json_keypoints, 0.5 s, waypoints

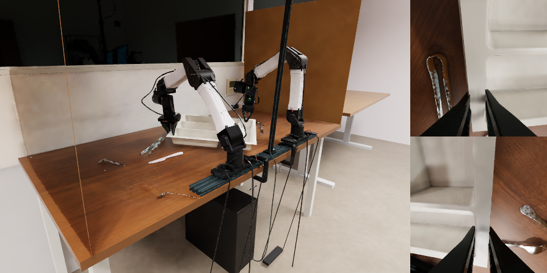R 292 -207 81, 7 6 -100, 58 -81 -1, 18. L 433 225 59, 1 -9 -100, -81 -58 5, 18. Camera -530 913 428, 69 -66 -31, -69 -72 0
{"right": {"points": [282.7, -214.5, 200.4, 280.6, -191.6, 81.1, 302.5, -222.1, 80.8]}, "left": {"points": [432.1, 235.0, 178.4, 417.3, 213.3, 59.8, 448.5, 235.8, 58.0]}}

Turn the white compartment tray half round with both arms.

{"right": {"points": [417.9, -206.9, 202.8, 408.8, -188.4, 83.4, 438.5, -203.5, 83.5]}, "left": {"points": [344.9, 260.6, 199.0, 346.9, 238.7, 79.7, 363.2, 269.8, 79.5]}}
